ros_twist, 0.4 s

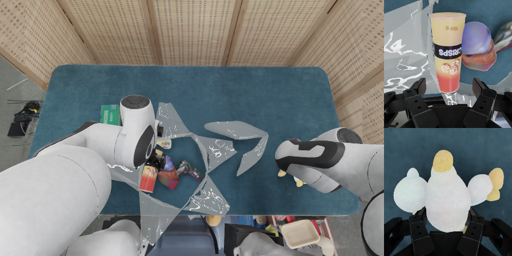R 337 -383 47, 0 0 -100, -98 -17 0, 57. L 259 184 113, -35 4 -94, -11 -99 0, 72. Camera 139 16 881, 35 2 -94, 8 -100 1

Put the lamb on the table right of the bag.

right_twist: {linear: {x: 0.000, y: 0.000, z: -0.001}, angular: {x: 0.00, y: 0.00, z: 0.01}}
right_gripper: {position: 0.085}
left_twist: {linear: {x: -0.030, y: 0.004, z: -0.078}, angular: {x: -0.01, y: 0.01, z: 0.00}}
left_gripper: {position: 0.072}
